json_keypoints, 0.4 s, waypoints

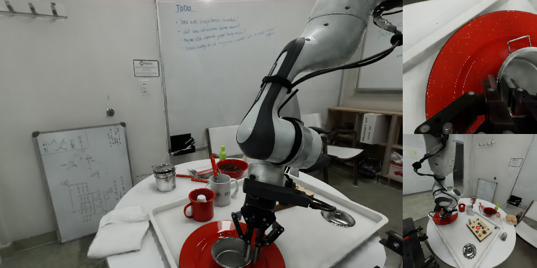R 403 215 51, -24 44 -87, 62 76 20, 9. Camera 122 488 450, 85 -46 -25, -48 -88 -4
{"arm": {"points": [432.8, 163.2, 155.0, 394.4, 204.4, 48.1, 412.6, 226.5, 54.0]}}

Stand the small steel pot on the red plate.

{"arm": {"points": [442.3, 159.3, 145.9, 409.9, 203.0, 38.5, 422.4, 218.0, 42.7]}}
